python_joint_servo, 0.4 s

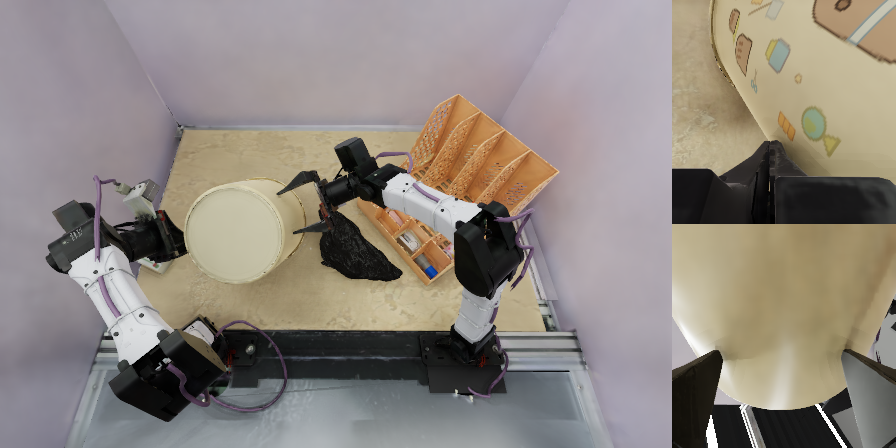R joints 38 108 85 -19 -57 109, 261 109 241, -22 90 -37, -78 -39 -50, 88. L joints 43 59 61 -74 50 28, 197 322 214, 65 -43 -63, -9 -86 50, 0. Camera -110 11 857, 48 -1 -88, 0 -100 1
right.servo_j([0.666, 1.891, 1.476, -0.339, -1.001, 1.900])
right.gripper.move(0.088)
left.servo_j([0.750, 1.025, 1.059, -1.295, 0.869, 0.486])
left.gripper.move(0.000)

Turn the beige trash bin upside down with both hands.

right.servo_j([0.678, 2.006, 1.565, -0.620, -0.938, 1.961])
left.servo_j([0.802, 0.957, 0.873, -1.348, 0.978, 0.540])
